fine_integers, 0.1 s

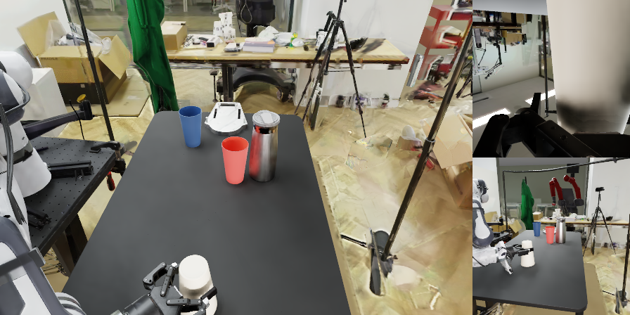R 618 -243 113, 63 77 0, -77 63 0, 87. Camera 744 -618 717, -12 79 -60, 99 15 1
61816,-24266,11337,-6914,14544,6894,8740

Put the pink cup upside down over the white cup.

61893,-24261,11579,-6857,14469,6956,8740
